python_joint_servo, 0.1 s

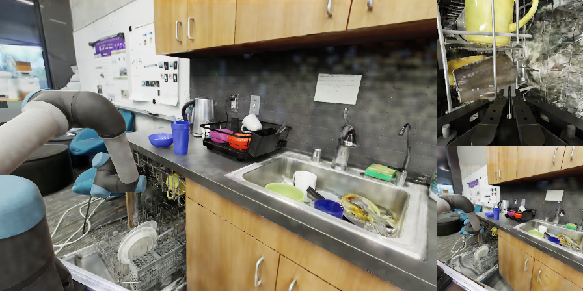R joints -156 -17 80 -196 -128 123, 734 307 510, 75 -33 -57, -52 24 -82, 1. Camera -139 -396 1021, 90 32 -28, 35 -94 4
arm.servo_j([-2.725, -0.300, 1.390, -3.425, -2.226, 2.140])
arm.gripper.move(0.001)

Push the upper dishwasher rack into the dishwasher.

arm.servo_j([-2.731, -0.298, 1.385, -3.425, -2.223, 2.135])
arm.gripper.move(0.000)
